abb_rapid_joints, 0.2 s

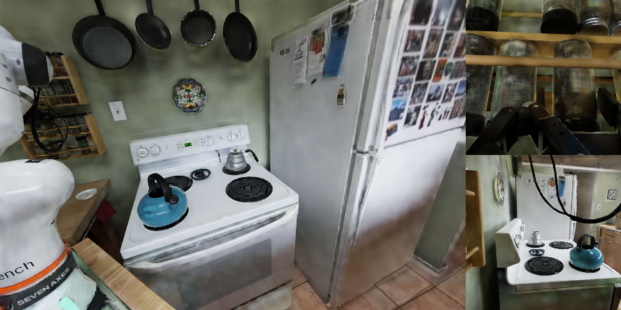R joints 48 24 29 -90 -59 150 59, 273 782 399, 47 60 -65, -79 61 -1, 59. Camera 9 -543 502, 78 51 -37, 52 -85 -8
MoveAbsJ [48.1,23.9,29.2,-90.3,-58.8,149.9,58.7], vmax, fine, tool0;
g_MoveTo 59.5;

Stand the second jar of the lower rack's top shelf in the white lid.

MoveAbsJ [49.5,26.2,28.5,-87.3,-60.2,149.3,59.9], vmax, fine, tool0;
g_MoveTo 59.8;
